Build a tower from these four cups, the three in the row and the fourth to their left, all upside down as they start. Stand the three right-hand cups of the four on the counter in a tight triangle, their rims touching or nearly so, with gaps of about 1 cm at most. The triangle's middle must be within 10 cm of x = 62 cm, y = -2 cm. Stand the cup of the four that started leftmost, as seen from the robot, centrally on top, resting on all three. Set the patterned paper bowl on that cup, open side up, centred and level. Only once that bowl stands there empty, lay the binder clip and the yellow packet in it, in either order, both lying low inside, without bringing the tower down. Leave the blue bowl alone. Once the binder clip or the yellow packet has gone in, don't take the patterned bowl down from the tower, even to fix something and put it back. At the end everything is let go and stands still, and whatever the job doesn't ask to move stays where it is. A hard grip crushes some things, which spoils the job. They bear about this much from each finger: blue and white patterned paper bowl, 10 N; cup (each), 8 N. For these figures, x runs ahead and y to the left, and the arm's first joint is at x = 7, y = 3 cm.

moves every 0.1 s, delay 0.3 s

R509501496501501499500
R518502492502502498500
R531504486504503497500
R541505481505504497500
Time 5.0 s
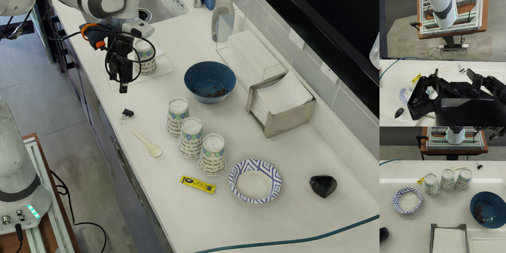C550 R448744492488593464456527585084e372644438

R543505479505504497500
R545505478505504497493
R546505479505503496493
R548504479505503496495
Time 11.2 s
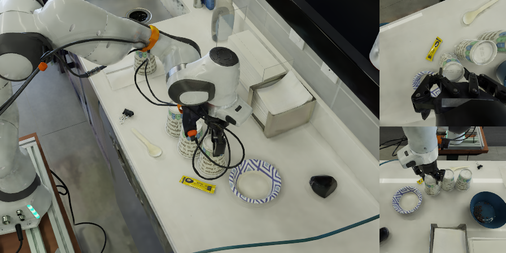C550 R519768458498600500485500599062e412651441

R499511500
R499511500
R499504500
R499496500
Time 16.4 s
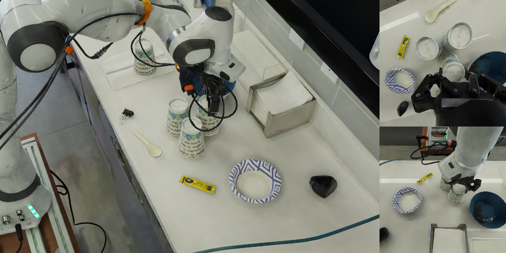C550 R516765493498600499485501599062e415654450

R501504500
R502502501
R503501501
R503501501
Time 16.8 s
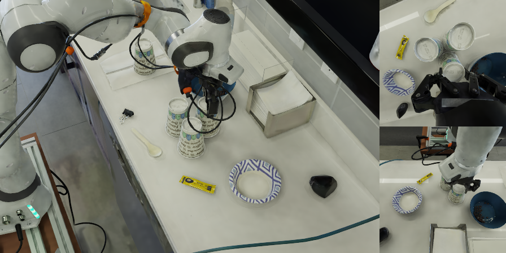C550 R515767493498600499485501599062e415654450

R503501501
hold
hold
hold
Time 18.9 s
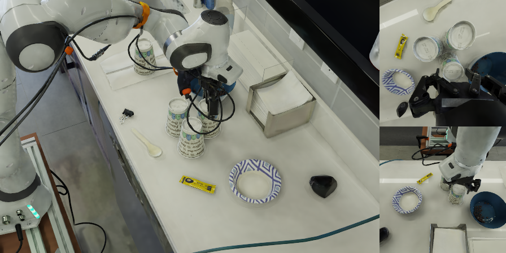C550 R516766493501600500485500599077e413653449

R475472532
R470485539
R468495541
R467499539
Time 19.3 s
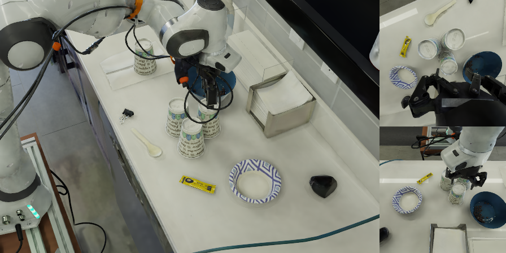C550 R513754497502600500485500599077e409651448

R467500536
R467499535
R467499535
R467498535
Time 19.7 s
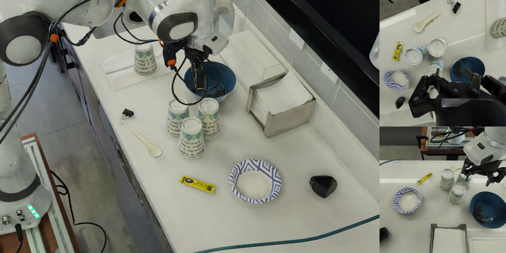C550 R504753511501600501485499599077e405650450

R467499535
R468499535
R468499535
R477499524
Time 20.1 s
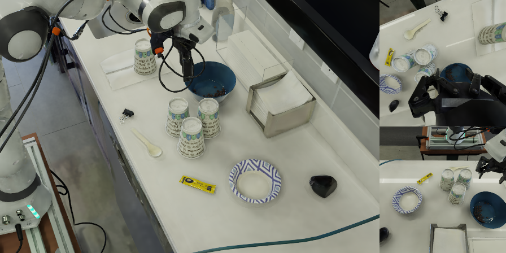C550 R495753522501600501485499599077e403649452

R477499524
R477499526
R473500532
R470500537
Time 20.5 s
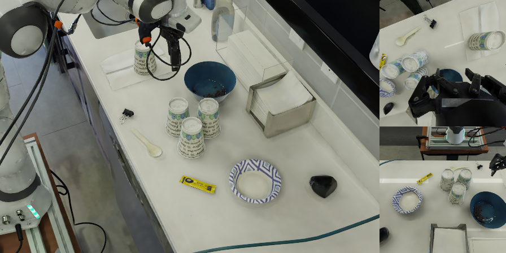C550 R486753532501600501485499599077e401649454

R469500540
R471500541
R482500530
R484501531
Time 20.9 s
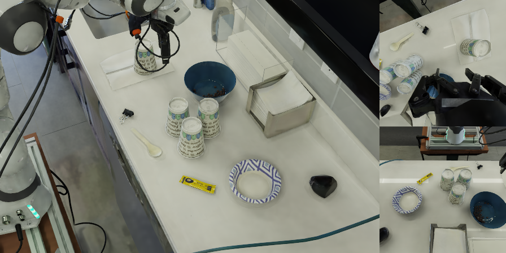C550 R477753541501600501485499599077e400649455

R484502532
R482502535499501503500
R483502533499500503500
R486502529498500503500
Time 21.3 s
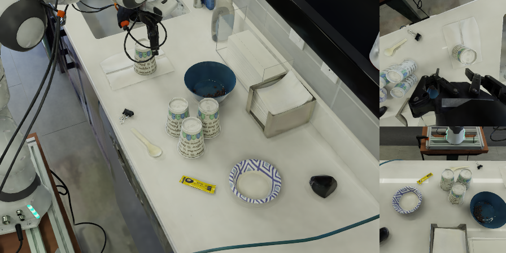C550 R470752549502600501485499599077e399650457

R490502525498500503500
R492501522498500503500
R494501520498500502500
R495502518498500502500
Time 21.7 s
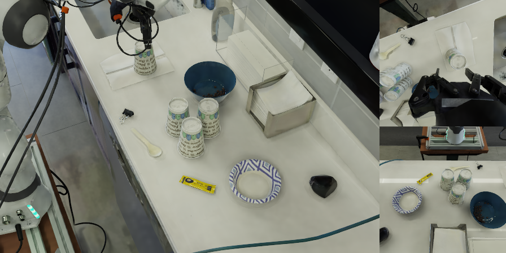C550 R464752557502600501485499599077e400650459

R495502516498500502500
R495502515498500503500
R496502515498500503500
R496501515498500503500
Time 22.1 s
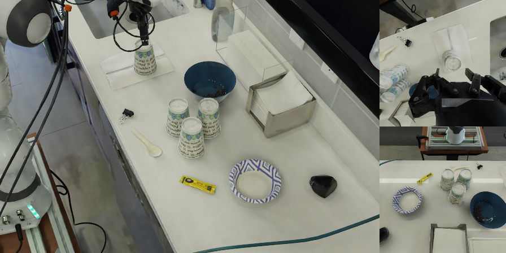C550 R462752560502600502485499599077e400651461

R498501512498500503500
R499502510498500503500
R500502508498500502500
R501502508
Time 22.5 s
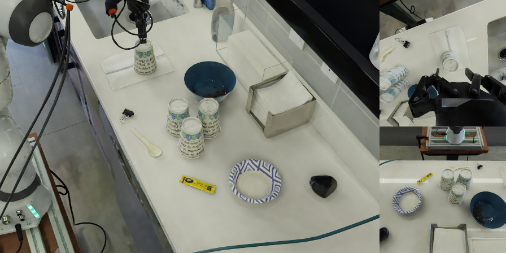C550 R461752562502600501485499599077e400651462

R500502508
R501501508
R501501506
R502500504
